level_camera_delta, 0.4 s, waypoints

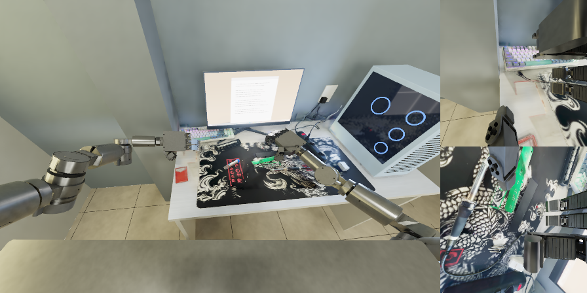R 310 609 552, -8 98 19, -4 18 -98, 76, tips -59 -50 146, -81 -137 145, -58 -157 143, -6 -90 64. L -198 611 556, -22 90 38, 82 -4 57, 93, tips -60 63 142, -80 166 130, -58 193 128, -11 105 32. Base. Camera 686, 1 72 69, 100 -1 0

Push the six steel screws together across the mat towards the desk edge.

R521500499494503497505m499499500 L500500500500500500502t500501500i500500500m500500500r500500500 B500500500
